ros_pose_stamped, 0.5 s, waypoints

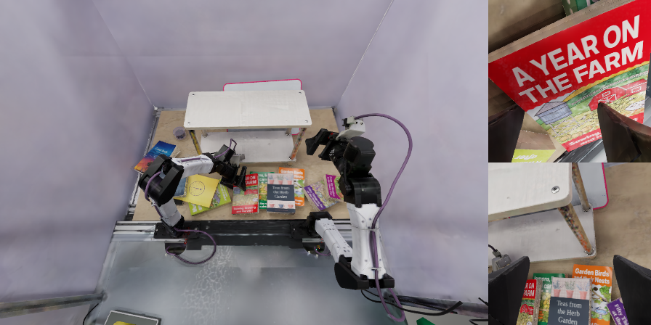R 239 -273 363, 95 10 -30, 2 -96 -27, 88. L 203 32 35, -3 -56 -83, -34 -78 53, 78. Camera -176 -3 952, 49 1 -87, 0 -100 -1
right_pose: {position: {x: 0.2390, y: -0.2728, z: 0.3626}, orientation: {x: -0.801, y: 0.073, z: -0.582, w: 0.115}}
right_gripper: {position: 0.0878}
left_pose: {position: {x: 0.2026, y: 0.0315, z: 0.0350}, orientation: {x: 0.942, y: -0.168, z: 0.036, w: 0.290}}
left_gripper: {position: 0.0776}

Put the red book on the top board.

right_pose: {position: {x: 0.2391, y: -0.2728, z: 0.3628}, orientation: {x: -0.801, y: 0.073, z: -0.583, w: 0.115}}
left_pose: {position: {x: 0.2000, y: 0.0103, z: 0.0431}, orientation: {x: 0.918, y: -0.135, z: 0.066, w: 0.366}}
left_gripper: {position: 0.0742}
